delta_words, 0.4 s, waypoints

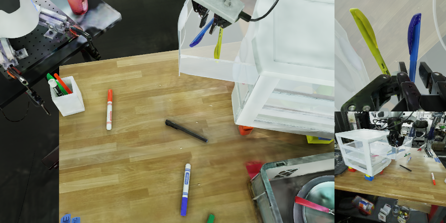R 111 540 540, -11 99 6, -81 -12 57, 21. Camera 777, 1 88 47, 100 -1 0

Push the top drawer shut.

R left 19 up 97 away 3 tipnear 2 ccw 4 tipright 7 close 1
